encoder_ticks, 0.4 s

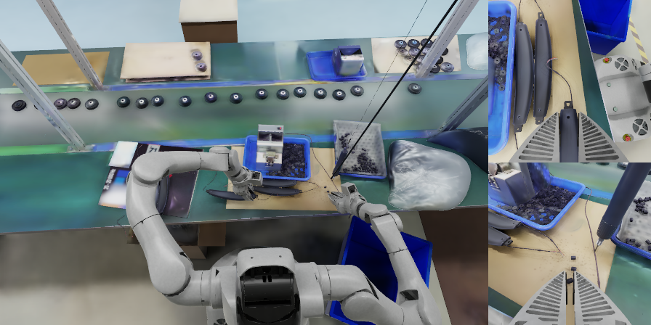R joints -87 -49 28 -126 43 -56 16, 439 -364 39, 60 22 -77, 34 -94 0, 10. L joints -55 30 127 -105 -59 34 -32, 441 12 66, -4 -27 -96, -98 18 0, 30. Camera -95 39 1341, 49 0 -87, -4 -100 -2
1061,1490,2367,610,2536,1407,2226,10,1422,2387,3494,858,1378,2432,1679,30

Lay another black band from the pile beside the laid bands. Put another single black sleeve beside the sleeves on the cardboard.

1065,1495,2359,605,2539,1402,2217,0,1430,2374,3482,866,1357,2450,1691,20
